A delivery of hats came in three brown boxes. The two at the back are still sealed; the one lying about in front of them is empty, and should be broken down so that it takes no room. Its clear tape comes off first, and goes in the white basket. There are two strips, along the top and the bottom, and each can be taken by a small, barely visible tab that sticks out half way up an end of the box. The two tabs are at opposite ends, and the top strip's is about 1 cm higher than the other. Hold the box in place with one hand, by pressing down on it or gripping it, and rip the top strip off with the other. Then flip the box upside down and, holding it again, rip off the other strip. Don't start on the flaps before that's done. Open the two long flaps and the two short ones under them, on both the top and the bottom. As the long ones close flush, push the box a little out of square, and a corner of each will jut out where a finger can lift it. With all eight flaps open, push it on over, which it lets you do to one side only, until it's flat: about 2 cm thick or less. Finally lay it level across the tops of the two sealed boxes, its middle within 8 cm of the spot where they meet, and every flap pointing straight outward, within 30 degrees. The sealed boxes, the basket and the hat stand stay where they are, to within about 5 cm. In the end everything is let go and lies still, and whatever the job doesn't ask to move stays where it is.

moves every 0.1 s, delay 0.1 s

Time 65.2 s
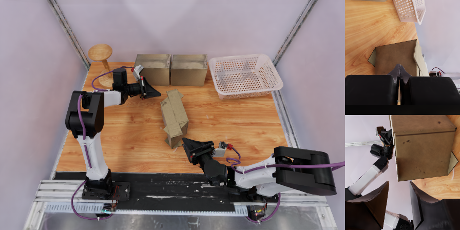C559 R511683327462515591504599486041 L482688392592523532534413465000

hold
R496493503505501504500 L504500500
R493485507509502508500 L508500500
R492488510510502507500 L513501500500501500500
R493488512509502506500 L518501500
R494486514507502506500 L520502502
R493488513505501504500 L519504504
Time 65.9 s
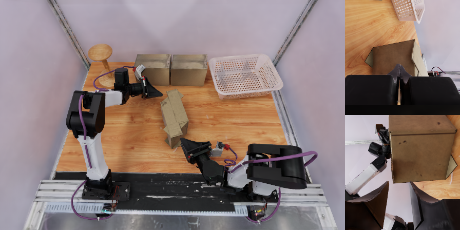C559 R510686329463510593505600491041 L486687391593523530533413463000

R491487513504500504500 L516506506
R489486513503499504500 L514508508
R490488514503500504500 L514511508499498501500
R491490514503500503500 L514513507
R492491510502500502500 L510514506
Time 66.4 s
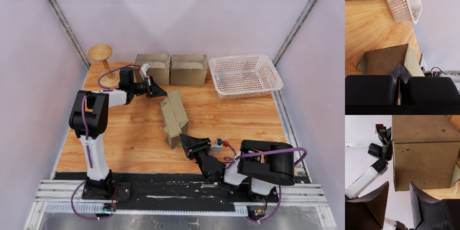C559 R509685334465508593503600493041 L492685391593522529532414461000

R493490506502500502500 L506515505498497501500
R493489503502500503500 L503514505498497501500
R494489503502500503500 L502513505498497501500
R494489503502500503500 L502513504498498501500
R494489503502499503500 L502513504498498501500
